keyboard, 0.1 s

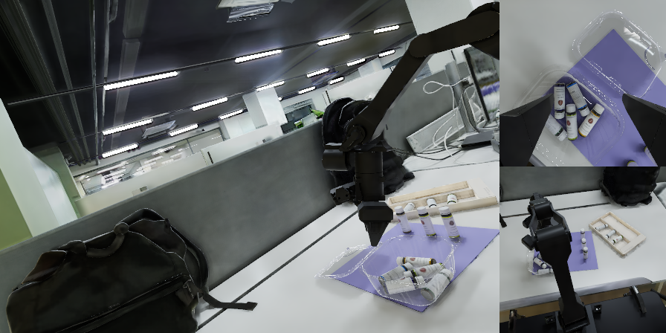R 187 285 618, -30 95 5, 29 4 96, 86. Camera 398, -2 6 100, 93 38 0

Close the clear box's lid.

> d2 f5 w17 k3 e7 j1
